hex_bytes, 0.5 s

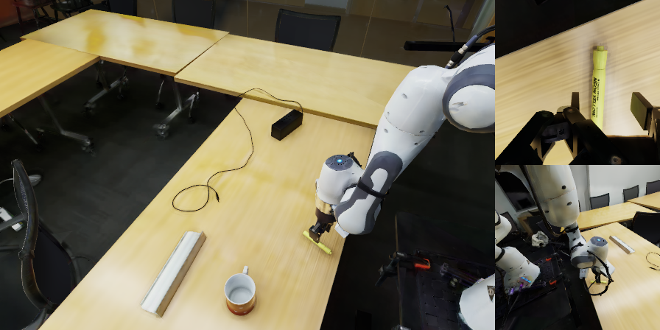R 239 907 577, 2 100 -1, -73 0 -69, 57. Camera 976, -1 70 71, 100 2 0

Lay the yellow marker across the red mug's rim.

7FB80294C7F17FB7EF5B5
